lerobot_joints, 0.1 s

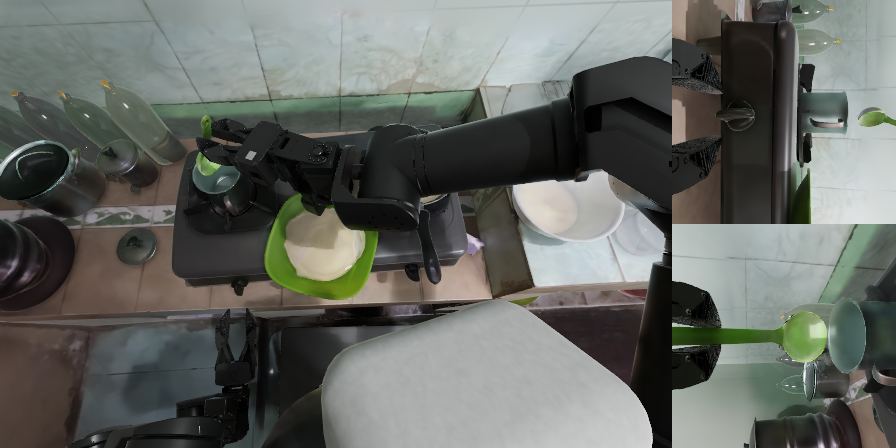R joints 59 -175 -56 -102 61 17 18, 481 287 453, 45 84 -29, -88 47 0, 16. L joints 14 48 -68 -68 -4 -73 83, 207 315 92, 100 5 0, 5 -100 0, 42. Camera 158 67 911, 33 -1 -95, -2 -100 0
{"right_j1.pos": 59.4, "right_j2.pos": -174.7, "right_j3.pos": -56.4, "right_j4.pos": -101.7, "right_j5.pos": 61.0, "right_j6.pos": 16.7, "right_j7.pos": 18.1, "right_grip.pos": 17, "left_j1.pos": 14.1, "left_j2.pos": 48.3, "left_j3.pos": -67.9, "left_j4.pos": -68.0, "left_j5.pos": -4.1, "left_j6.pos": -73.3, "left_j7.pos": 82.6, "left_grip.pos": 45}

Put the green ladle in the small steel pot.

{"right_j1.pos": 59.5, "right_j2.pos": -174.8, "right_j3.pos": -56.3, "right_j4.pos": -101.5, "right_j5.pos": 61.1, "right_j6.pos": 16.8, "right_j7.pos": 17.9, "right_grip.pos": 0, "left_j1.pos": 14.1, "left_j2.pos": 48.3, "left_j3.pos": -67.9, "left_j4.pos": -68.0, "left_j5.pos": -4.1, "left_j6.pos": -73.3, "left_j7.pos": 82.6, "left_grip.pos": 45}
